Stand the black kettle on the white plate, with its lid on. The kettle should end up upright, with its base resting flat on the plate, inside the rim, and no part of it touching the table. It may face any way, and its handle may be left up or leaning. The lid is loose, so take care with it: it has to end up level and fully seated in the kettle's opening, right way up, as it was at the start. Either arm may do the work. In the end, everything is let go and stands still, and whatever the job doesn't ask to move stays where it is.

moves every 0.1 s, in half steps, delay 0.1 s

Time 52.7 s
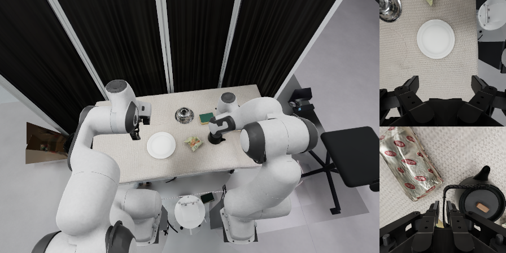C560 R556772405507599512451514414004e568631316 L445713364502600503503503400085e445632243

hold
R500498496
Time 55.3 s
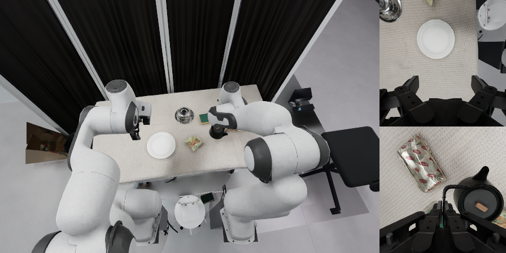C560 R556752404507599512451514414004e567626301 L445713364502600503503503400085e445632243

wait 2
R483482498
R465464495
R438462490
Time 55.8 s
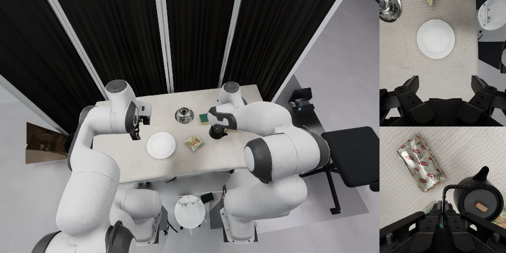C560 R555752405506599513451514414004e567626300 L445713364502600503503503400085e445632243

R418464483
R405470479
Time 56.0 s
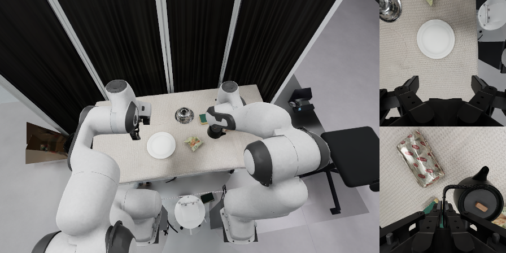C560 R550749404506599514452515413004e566625298 L445713364502600503503503400085e445632243

R428482484
R427490487496504498496
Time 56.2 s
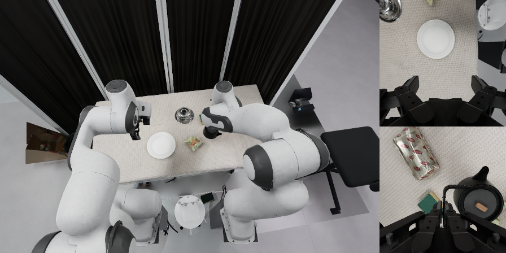C560 R542747402506599514453515413004e565625296 L445713364502600503503503400085e445632243

R427494490496506498496
R417496489496506498496
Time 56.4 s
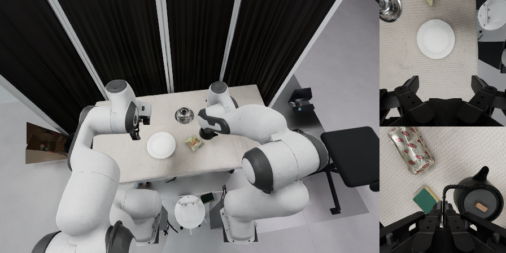C560 R538747400506599514453515413004e564625296 L445713364502600503503503400085e445632243

R434496495496504498496
R430498495
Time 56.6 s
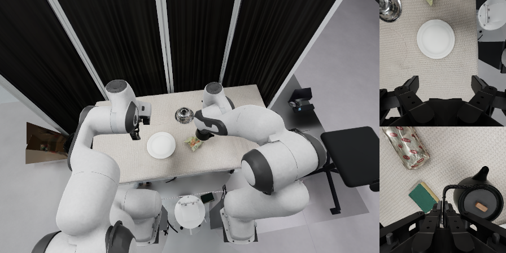C560 R531746399506599514452515413004e563625295 L445713364502600503503503400085e445632243

R426500497496504498496
R414502495496504498496
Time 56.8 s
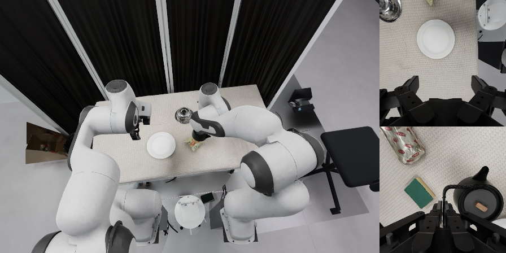C560 R527746398505599514452514413004e563625295 L445713364502600503503503400085e445632243

R431506501496504498496
R424508501495504496496
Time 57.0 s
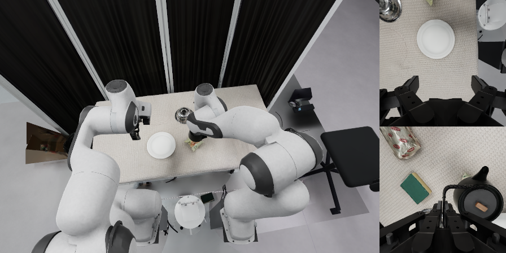C560 R521745396505599514452514413004e562625295 L445713364502600503503503400085e445632243

R422510502497504495496
R410510501497504495496
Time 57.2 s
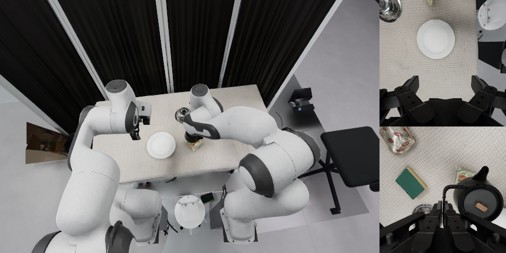C560 R516745395505599513452514414004e561625296 L445713364502600503503503400085e445632243

R430510506497502495496
R427512506497502495496
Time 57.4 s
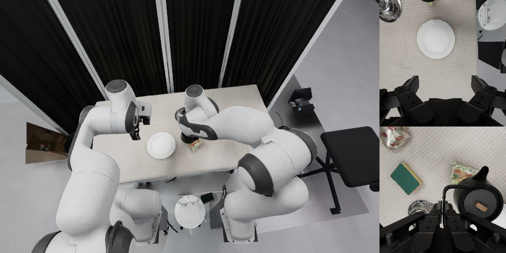C560 R509745393504599513451513414004e560626297 L445713364502600503503503400085e445632243

R423512508499502494496
R413510507499502494496
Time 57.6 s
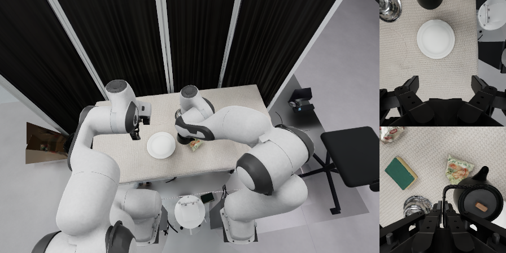C560 R505745392504599513452513414004e559626298 L445713364502600503503503400085e445632243

R431510508499502494496
R425512507499502494496
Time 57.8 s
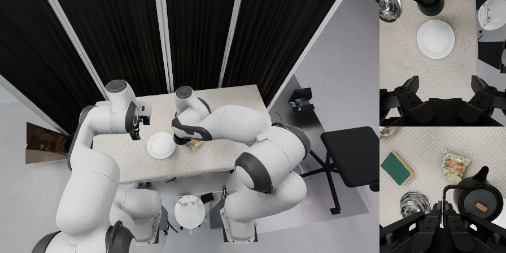C560 R499745391504599513452513413004e558627300 L445713364502600503503503400085e445632243

R421512507499504494496
R410514504499504494496
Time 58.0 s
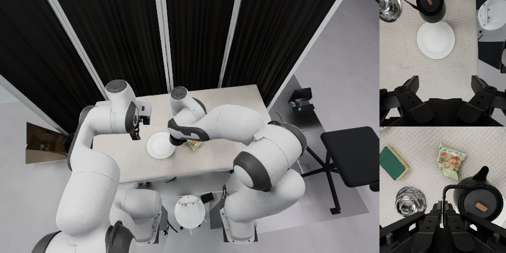C560 R494745390504599513452513413004e557627301 L445713364502600503503503400085e445632243

R428514508499504494496
R426528509499502494496
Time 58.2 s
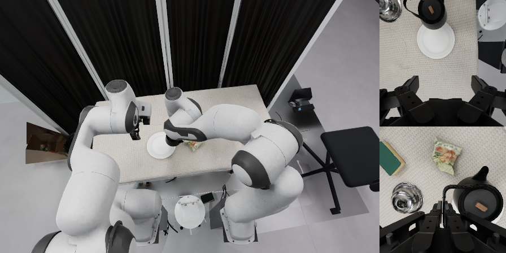C560 R488745389504599513452513413004e555628303 L445713364502600503503503400085e445632243

R427540510499502494496
R422550509499502494496
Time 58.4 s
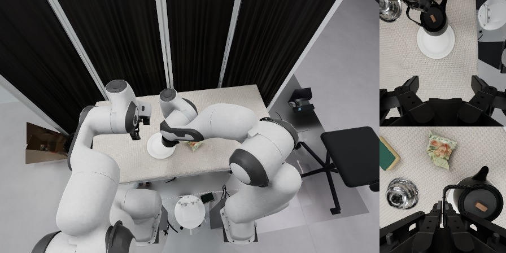C560 R483746388504599512452513413004e554629305 L445713364502600503503503400085e445632243

R437544511499504494496
R449552511499504494496
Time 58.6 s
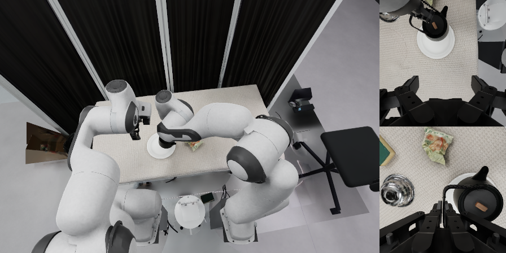C560 R478749387504599512452512413004e552630308 L445713364502600503503503400085e445632243

R463554517500504493496
R472556519502502492496
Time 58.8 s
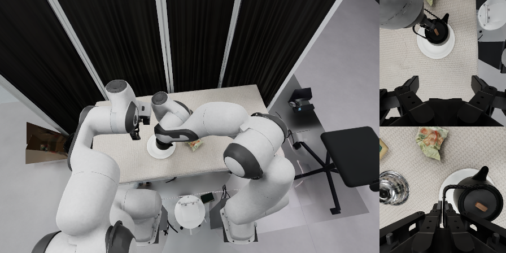C560 R476752386504599511452512413004e550632311 L445713364502600503503503400085e445632243

R474554520503502494496
R475546521
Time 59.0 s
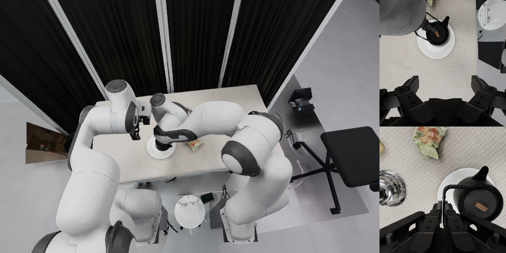C560 R475755386506599511452512413004e549633313 L445713364502600503503503400085e445632243

R480542521
R484536524
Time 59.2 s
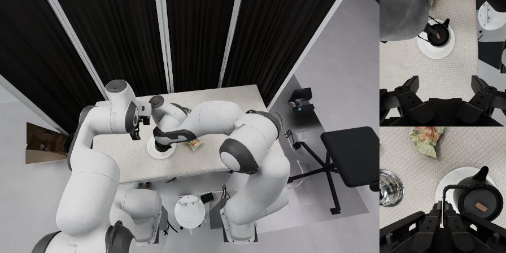C560 R473758386506599510452512413004e548634315 L445713364502600503503503400085e445632243

R488534523505502497496
R488534523505502497496
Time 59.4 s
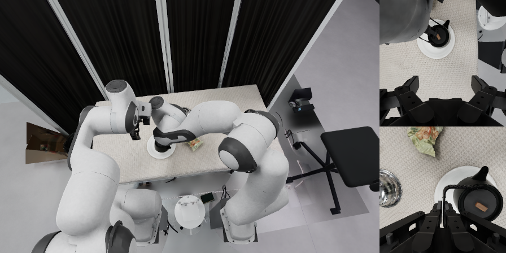C560 R473759386506599510452512413004e548635316 L445713364502600503503503400085e445632243

R490534522505502497496
R489534520504504495496
